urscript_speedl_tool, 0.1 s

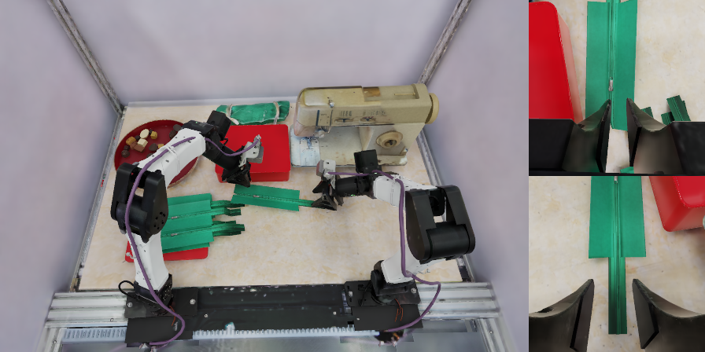R 138 892 456, -88 45 13, 15 1 99, 42. L -68 842 489, 73 67 -16, -13 -9 -99, 17. Camera 954, -2 86 51, 100 2 0

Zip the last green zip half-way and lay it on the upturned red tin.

speedl(in_tool([-0.005, 0.003, 0.011, 0.00, 0.00, 0.00]), a=5) # right
rq_move(135) # right
speedl(in_tool([-0.035, -0.004, 0.038, 0.00, -0.03, 0.02]), a=5) # left
rq_move(206) # left
